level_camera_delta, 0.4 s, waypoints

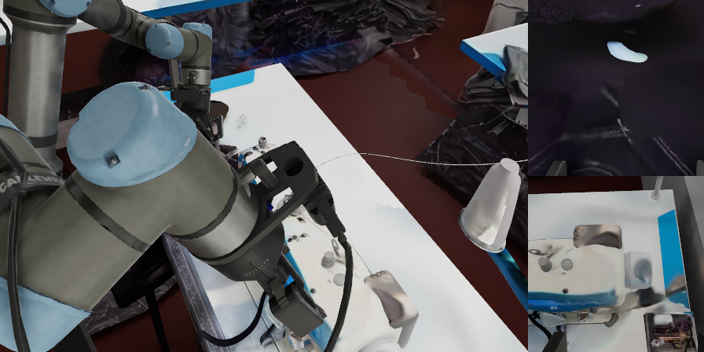R 39 497 329, 45 87 19, 39 0 -92, 88. L -183 911 998, -7 79 -61, -99 -1 10, 87. Camera 921, 0 70 71, 100 0 0

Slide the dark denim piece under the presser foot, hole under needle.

L528501491500500500501
